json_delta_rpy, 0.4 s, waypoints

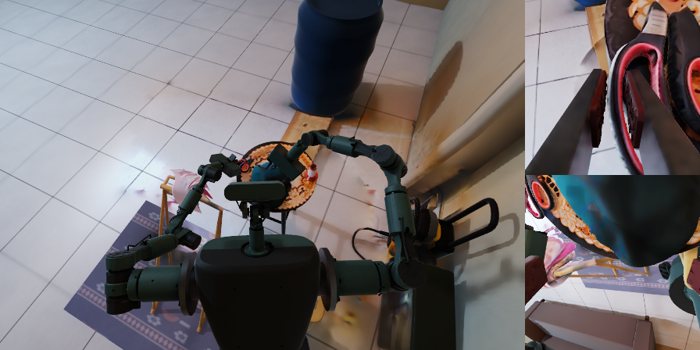R 489 -78 175, -1 41 -91, -65 -70 -31, 86. L 661 116 17, 56 -48 -67, -66 -75 -1, 10. Camera -110 -21 1241, 49 0 -87, -3 -100 -2

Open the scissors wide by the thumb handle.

{"right": {"position": {"x": -0.1, "y": 0.0, "z": 0.0}, "rotation": {"roll": 0.0, "pitch": -0.2, "yaw": 0.0}}, "left": {"position": {"x": 0.0, "y": 0.0, "z": 6.0}, "rotation": {"roll": -0.1, "pitch": 0.0, "yaw": 0.1}, "grip": 0.00}}
